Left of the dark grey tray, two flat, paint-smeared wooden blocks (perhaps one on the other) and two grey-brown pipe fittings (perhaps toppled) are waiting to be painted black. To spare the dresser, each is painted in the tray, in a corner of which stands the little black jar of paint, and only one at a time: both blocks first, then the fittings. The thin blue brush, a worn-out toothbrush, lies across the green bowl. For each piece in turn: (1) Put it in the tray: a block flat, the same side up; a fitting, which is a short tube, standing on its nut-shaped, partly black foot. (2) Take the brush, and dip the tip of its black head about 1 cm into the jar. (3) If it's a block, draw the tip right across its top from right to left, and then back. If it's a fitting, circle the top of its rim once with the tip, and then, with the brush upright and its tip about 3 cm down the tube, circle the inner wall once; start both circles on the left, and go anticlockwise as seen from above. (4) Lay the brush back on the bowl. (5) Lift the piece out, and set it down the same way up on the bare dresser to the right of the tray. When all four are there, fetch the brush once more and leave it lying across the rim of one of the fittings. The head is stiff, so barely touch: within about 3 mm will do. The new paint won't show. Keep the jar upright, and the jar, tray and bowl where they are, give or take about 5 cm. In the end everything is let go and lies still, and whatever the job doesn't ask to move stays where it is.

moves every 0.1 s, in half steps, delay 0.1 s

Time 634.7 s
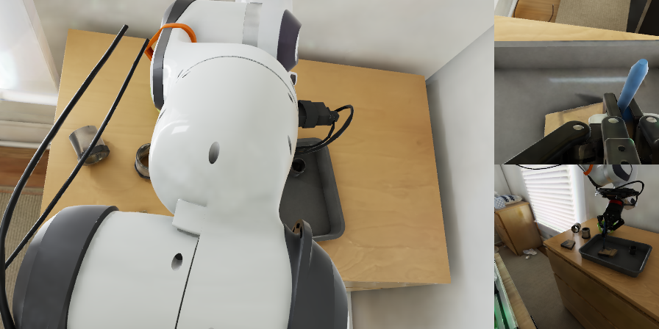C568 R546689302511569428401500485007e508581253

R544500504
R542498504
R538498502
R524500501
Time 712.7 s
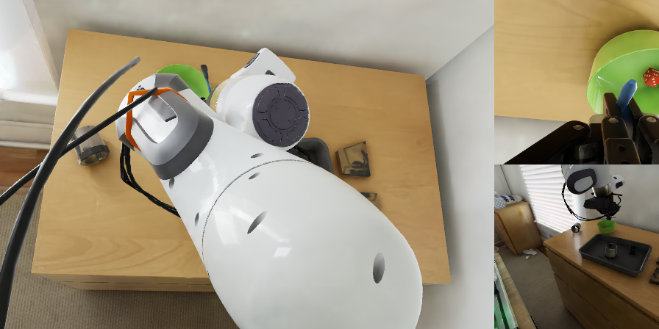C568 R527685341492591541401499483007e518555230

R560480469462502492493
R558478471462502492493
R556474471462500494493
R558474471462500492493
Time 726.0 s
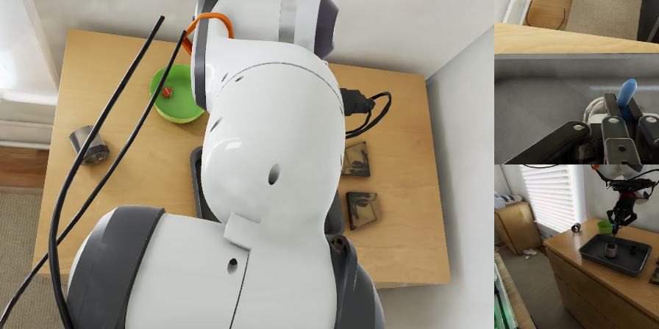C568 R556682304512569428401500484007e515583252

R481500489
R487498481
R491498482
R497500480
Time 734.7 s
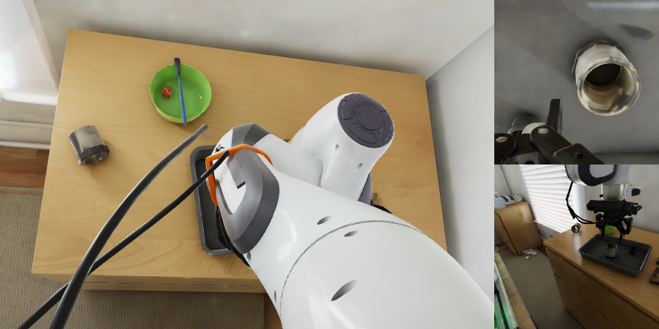C568 R556691302499600501401499485077e519549221

hold
hold
hold
hold
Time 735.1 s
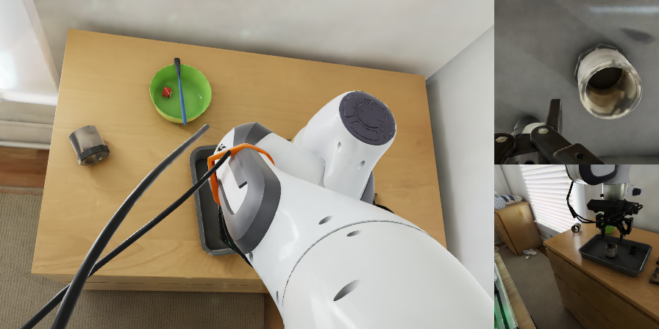C568 R556691302499600500401499485077e519549222

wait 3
R500520502
R498536502
R500544504
R502524502
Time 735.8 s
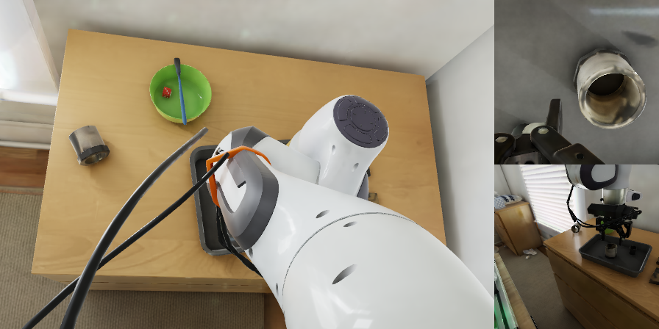C568 R556696302499600499401499485077e520551224

R502512502
R500512500
R498520500
R500518502
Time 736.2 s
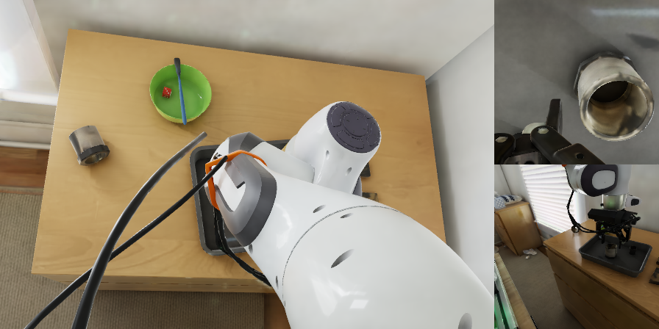C568 R556699302499600499401499485077e521553226

R500514502
R502512502
R502514500
R502510502
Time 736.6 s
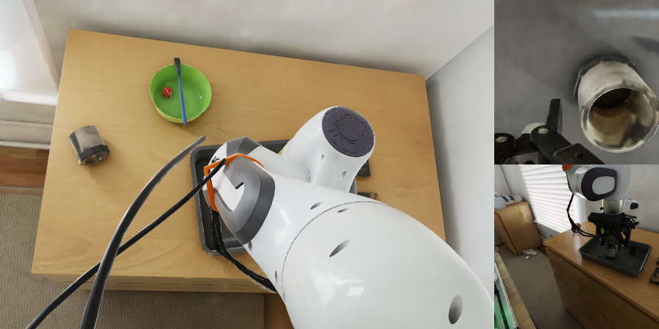C568 R556703302499600499401499485077e522554228

R500504502500500498460
R500500502500500498460
R500500500500500500460
R500500500502500500460
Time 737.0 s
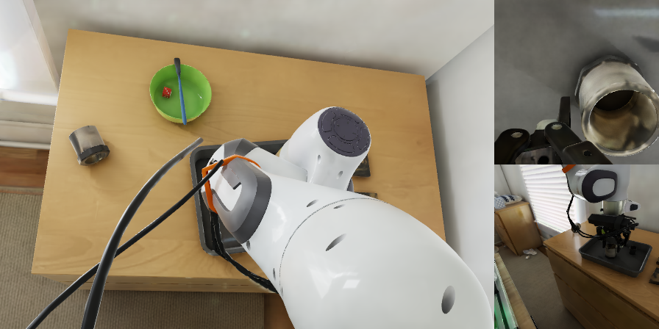C568 R556704302500600499401500485060e523555229

R500500500502500500460
R498502500502500500460
R498500500500500500460
R498500500500500500460
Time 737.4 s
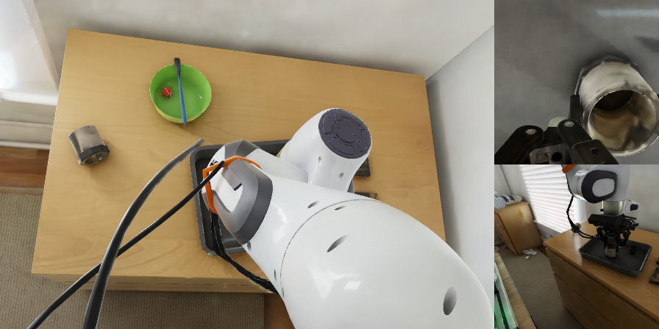C568 R556704302500600500401500485053e523555228

R500474500
R502446498
R514432497
R522442495500502502490
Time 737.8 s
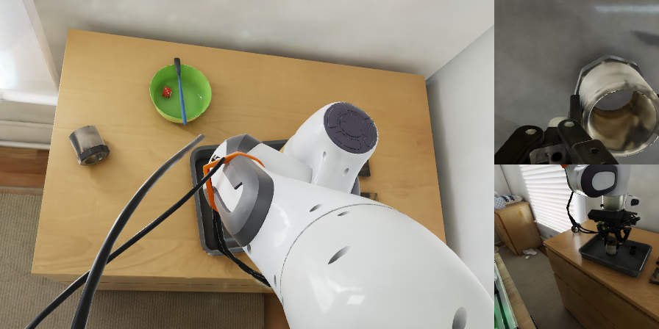C568 R556697302501600500401501485053e521553226

R534468500500506502490
R542474502500506500490
R554480503498506500490
R562486499498508500490
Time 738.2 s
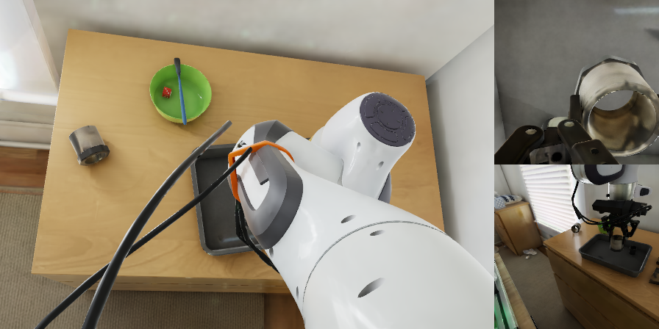C568 R563690302500600500401500488053e522550222

R570496502500510500490
R572500504500510500490
R570500504500508500490
R572498504498508500490
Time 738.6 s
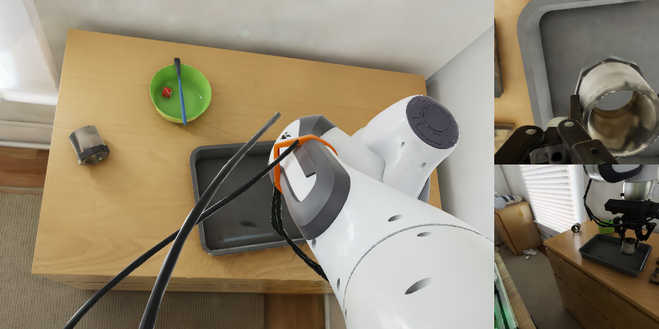C568 R575689302500600500400500495053e526552223

R572498502500510500490
R572500504500510500490
R574498502500508500490
R572498502498508500490
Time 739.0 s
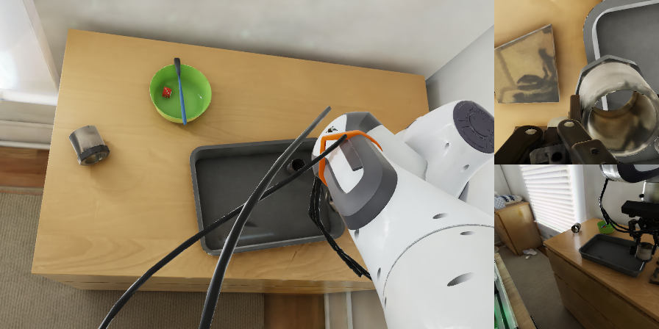C568 R592689302500600500400500502053e532557225

R572498504498510500490
R572500504500510500490
R572500504500510500490
R574498502500510500490
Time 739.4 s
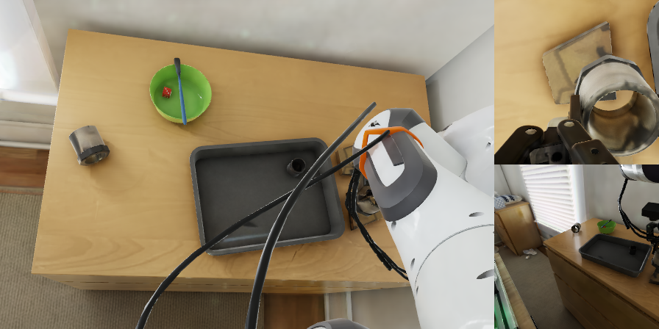C568 R606690302500600500400500509053e538563227

R570500502498508500490
R566504503498508500490
R556514503498508500490
R550520503500506500490
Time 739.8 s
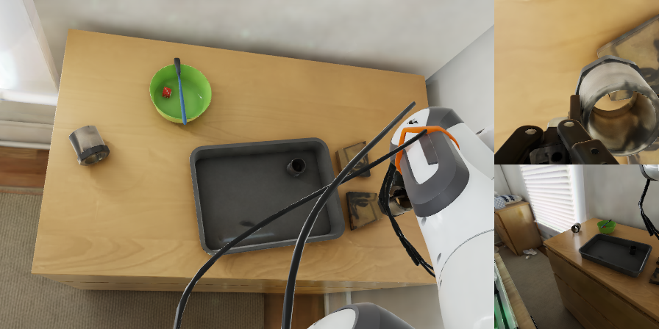C568 R620691303500600500401500516053e544570228

R538530502500504500490
R528532501
R518526501500502500490
R510520501
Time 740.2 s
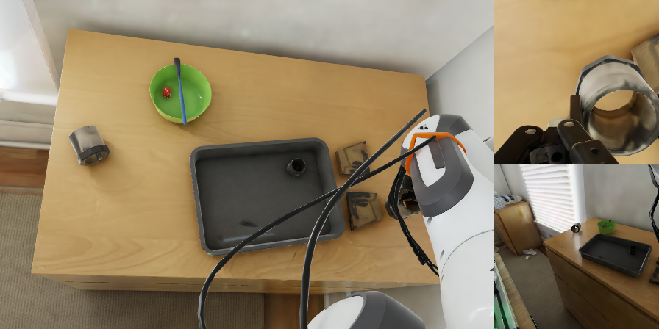C568 R626697303500600500402500518053e548577230

R508516500
R506516500
R506514502
R506510502
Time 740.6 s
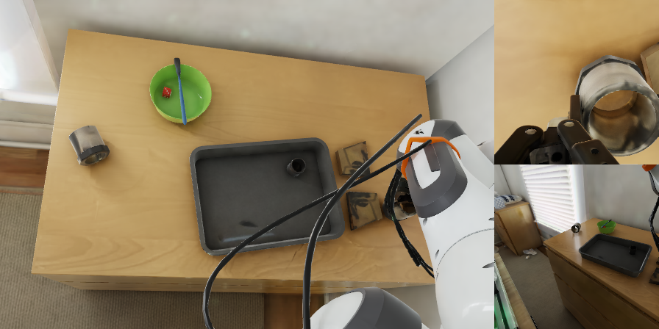C568 R627701303500600500402500519053e549580231

R506510500
R506510500
R504506500
R504504502
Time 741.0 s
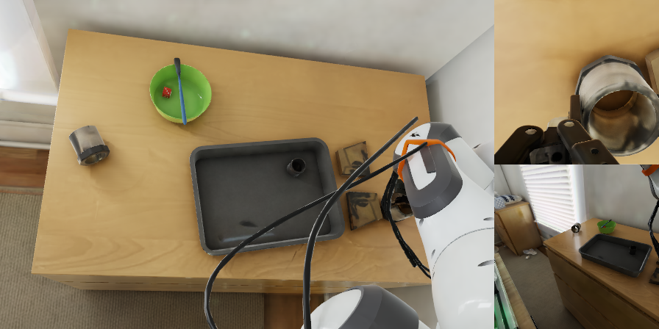C568 R627704303500600500402500519053e550582231

R504500500498500498518
R504500500498500498518
R504500500498502498518
R506500500500502498512
